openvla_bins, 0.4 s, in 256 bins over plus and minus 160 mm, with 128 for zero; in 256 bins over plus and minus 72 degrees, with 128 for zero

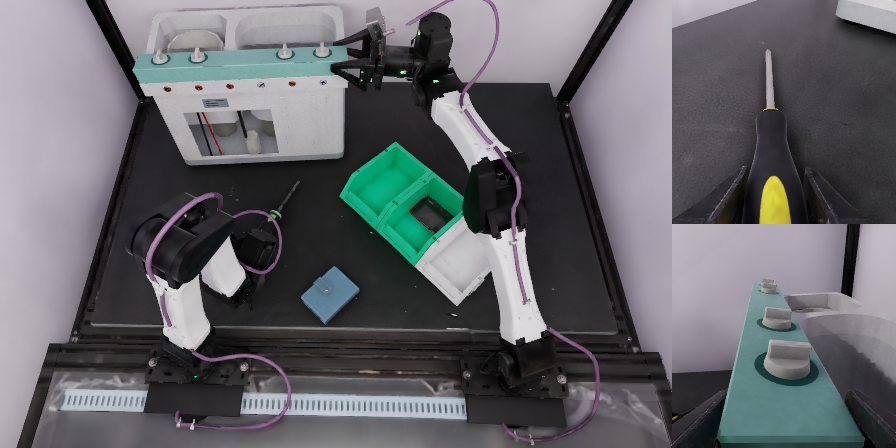R 5 -326 906, -100 -8 2, 8 -87 49, 57. L -279 42 1050, -59 -41 70, 76 -57 32, 28. Camera 955, -1 -47 -88

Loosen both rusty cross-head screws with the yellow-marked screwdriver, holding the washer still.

128 128 128 128 128 128 151 134 105 79 120 123 143 50
